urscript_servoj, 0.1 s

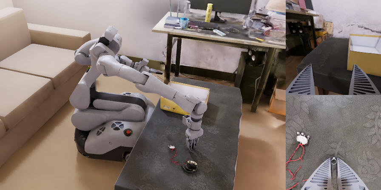R joints 50 -37 -146 -34 27 48 62, 580 -424 15, 1 1 -100, 81 59 1, 17. L joints 127 -18 -7 -164 5 17 -19, 330 264 100, 93 1 -38, 1 -100 0, 119. Base. Camera 445 -1633 1221, -11 82 -56, 99 14 0
servoj([0.8701, -0.6383, -2.5522, -0.5938, 0.4749, 0.8331, 1.0796]) # right
rq_move(219) # right
servoj([2.2122, -0.3102, -0.1147, -2.8598, 0.0833, 0.3024, -0.3372]) # left
rq_move(2) # left
set_base([0.000, 0.000, 0.0000])

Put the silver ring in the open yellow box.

servoj([0.8680, -0.6349, -2.5536, -0.5873, 0.4735, 0.8332, 1.0830]) # right
rq_move(255) # right
